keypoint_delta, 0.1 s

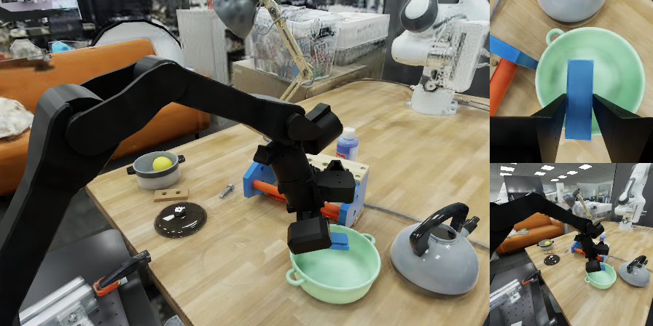R 114 391 418, 36 93 -2, -13 3 -99, 29. Camera 471, -2 49 87, 100 5 0

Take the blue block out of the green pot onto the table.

R452493514486501512510499523
